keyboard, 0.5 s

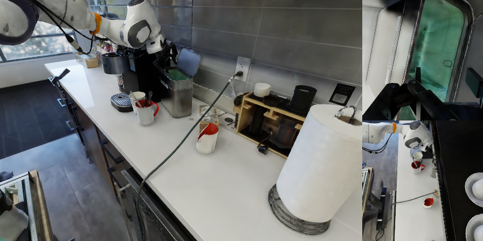R -52 281 962, 34 84 43, 65 -54 53, 63. Camera 530, 0 54 84, 100 0 0

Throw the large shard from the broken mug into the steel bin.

> a24 r11 s42 k1 j1 z25
